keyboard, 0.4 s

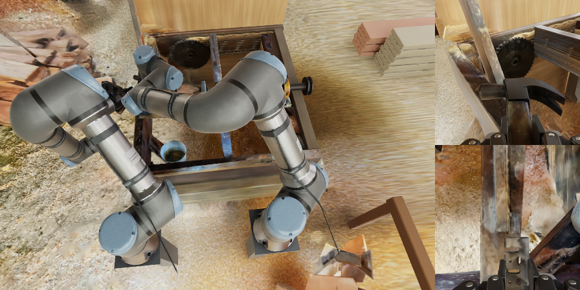R -263 951 693, 3 100 -4, 5 -4 -100, 26. L -422 958 810, 39 42 82, 89 4 -45, 29. Camera 1011, -2 88 47, 100 2 0

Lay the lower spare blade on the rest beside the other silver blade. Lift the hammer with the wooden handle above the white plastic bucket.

R> a1 f19 w1 x26 L> x29
